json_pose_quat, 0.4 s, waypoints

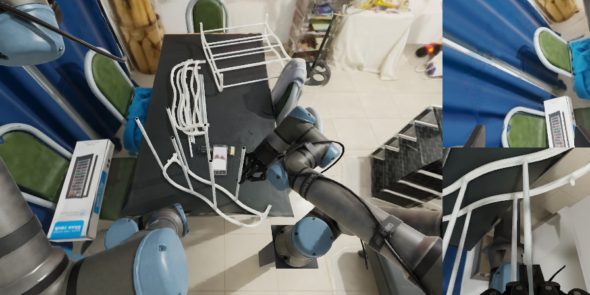R 194 -87 226, -41 58 -70, -81 -58 -1, 9. L 349 386 742, 54 53 -65, 1 -78 -62, 88. Camera -117 -17 972, 52 0 -86, 0 -100 0
{"right": {"position": [0.194, -0.087, 0.226], "rotation": [0.180, -0.820, 0.421, 0.343], "gripper": 0.009}, "left": {"position": [0.349, 0.386, 0.742], "rotation": [0.319, -0.904, 0.088, -0.269], "gripper": 0.088}}

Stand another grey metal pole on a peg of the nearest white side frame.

{"right": {"gripper": 0.024}, "left": {"rotation": [0.318, -0.904, 0.088, -0.270]}}
